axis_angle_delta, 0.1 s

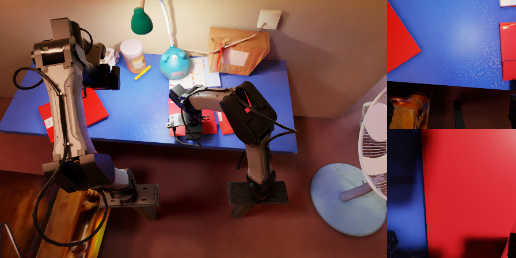R 265 -5 13, 7 -1 -100, 100 6 7, 90. L 274 271 309, 43 -2 -90, -1 -100 2, 94. Camera -197 2 884, 47 -1 -88, -2 -100 0

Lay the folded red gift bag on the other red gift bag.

right position: 0.3 0.0 -0.6; rotation: 0.01 -0.93 -0.36 1.4; gripper: 5.0
left position: 0.0 0.0 0.0
